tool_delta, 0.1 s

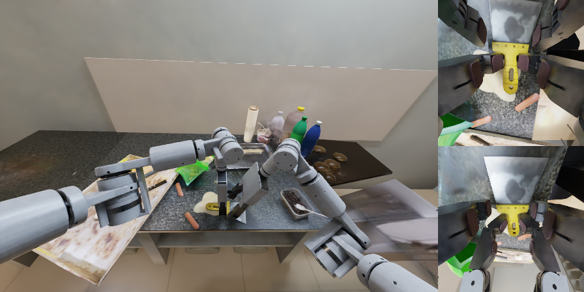R 89 720 439, -40 92 3, -12 -2 -99, 101. L 47 728 436, 7 100 0, -4 0 -100, 26. Base. Camera 760, 2 60 80, 100 -4 0

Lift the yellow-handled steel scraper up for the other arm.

R496500503502498500501 L496499499500499500499 B500500500
